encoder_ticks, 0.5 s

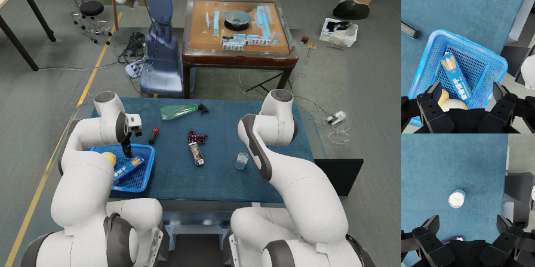R joints 1 -42 -1 -153 -1 114 45, 337 -251 318, 4 0 -100, -100 -1 -4, 85. L joints 11 -41 2 -157 1 114 35, 305 321 279, -3 -1 -100, -93 -37 3, 76. Camera -186 -10 1157, 56 1 -83, 5 -100 2
2061,1575,2036,309,2038,3340,2559,85,2173,1577,2075,256,2064,3347,2450,76

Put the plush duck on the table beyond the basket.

2061,1575,2036,309,2038,3340,2559,85,2369,1596,2111,211,2095,3452,2225,76
